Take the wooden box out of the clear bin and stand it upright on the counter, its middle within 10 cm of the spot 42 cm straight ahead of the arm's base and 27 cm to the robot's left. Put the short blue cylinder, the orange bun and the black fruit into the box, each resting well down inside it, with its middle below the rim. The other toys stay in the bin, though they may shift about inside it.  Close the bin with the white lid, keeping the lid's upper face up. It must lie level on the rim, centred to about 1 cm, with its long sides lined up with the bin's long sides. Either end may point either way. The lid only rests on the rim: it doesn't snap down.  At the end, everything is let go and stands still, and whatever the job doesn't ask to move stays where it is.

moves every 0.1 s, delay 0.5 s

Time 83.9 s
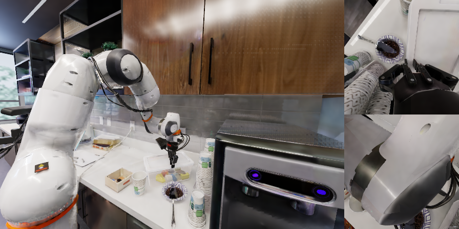C506 R502606438499600500466500594021e449475353

R503505503
R503504503
R503503503
R503501503
R502501502
R502501501
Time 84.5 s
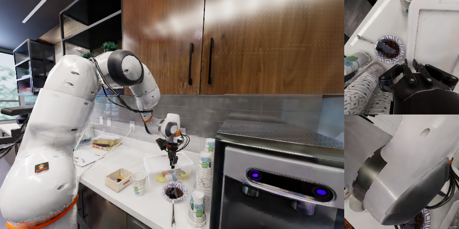C506 R502607438499600500466499594021e450476354

hold
hold
hold
hold
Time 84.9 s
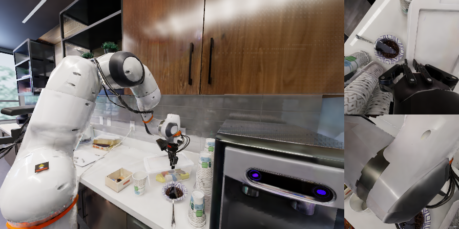C506 R503608439499600500466499594021e451476354

hold
hold
hold
hold
